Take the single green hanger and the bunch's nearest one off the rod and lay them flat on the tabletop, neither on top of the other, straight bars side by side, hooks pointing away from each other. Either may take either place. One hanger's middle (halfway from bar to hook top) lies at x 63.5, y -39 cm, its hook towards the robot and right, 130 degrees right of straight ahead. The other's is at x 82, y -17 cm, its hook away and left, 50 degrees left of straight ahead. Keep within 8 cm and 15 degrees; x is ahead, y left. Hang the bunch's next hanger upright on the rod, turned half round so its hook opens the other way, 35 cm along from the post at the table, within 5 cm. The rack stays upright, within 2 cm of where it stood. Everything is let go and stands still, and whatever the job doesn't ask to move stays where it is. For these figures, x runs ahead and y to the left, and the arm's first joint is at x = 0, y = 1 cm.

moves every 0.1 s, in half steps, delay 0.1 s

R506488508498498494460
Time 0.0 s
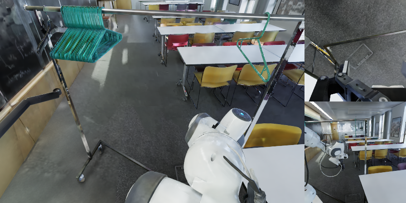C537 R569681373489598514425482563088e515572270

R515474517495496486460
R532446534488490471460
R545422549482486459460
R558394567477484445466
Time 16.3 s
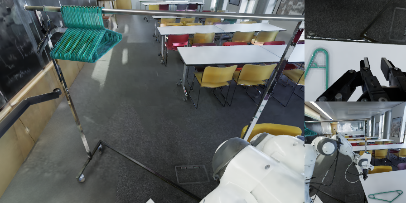C537 R638710363490599509482489598027e560587296

R363414590517478515500
R363414588517478515500
R365414588517478513500
R365414588519478513500
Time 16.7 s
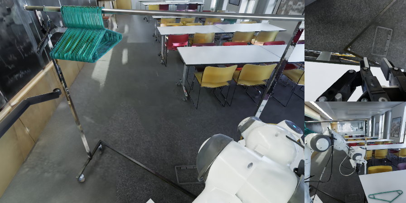C537 R617696378479597515475480595027e549581295

R365414588519478513500
R365414586521476513500
R367414584521478513500
R367414584523478515500
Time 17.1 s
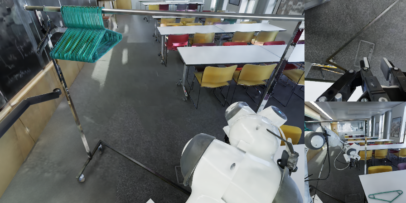C537 R595683392469593521468470590027e540578294

R369412584523478515500
R369410586523478515500
R371408588523478515500
R369406592525478515500
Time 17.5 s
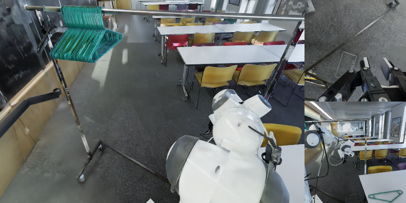C537 R572670403459588526463458583027e533576292

R369404592527478516500
R369402592527478516500
R371402590527478516500
R371400590529478518500
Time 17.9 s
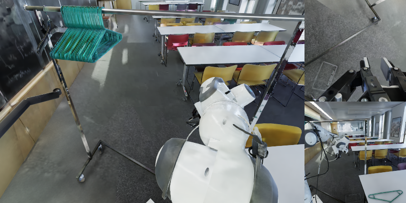C537 R550656415449580530460446574027e528575292

R369400590529480520500
R369400588529480520500
R369400586529480520500
R367398586531480522500
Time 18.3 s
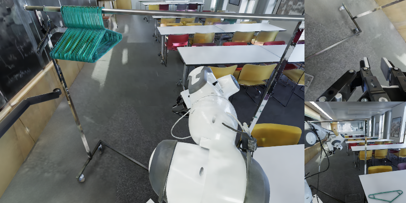C537 R527642426438571535460434563027e526575293

R367398588531480524500
R369398590534480526500
R369400592534482526500
R371400594536482528500
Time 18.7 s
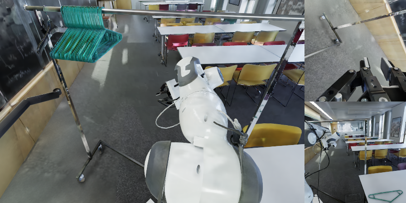C537 R504627435427558536462422550027e524575295

R369400596536484528500
R369398596538486530500
R369396596538486532500
R369392594540488534500
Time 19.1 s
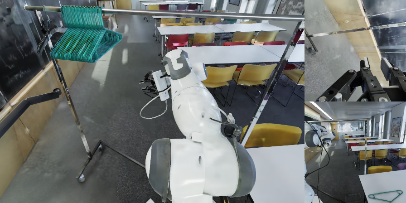C537 R481613443417542536470411534027e525577300

R369390592540488536500
R377394587540490536500
R385398585538492536500
R407412580534496534500
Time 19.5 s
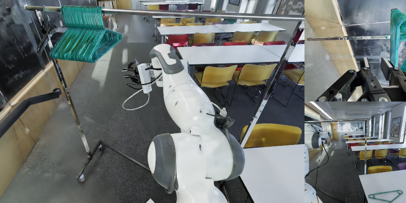C537 R458597450409523534482403517027e526581308

R424422575530498532500
R452440567526500527500
R470452562521502521500
R493470554515504515500
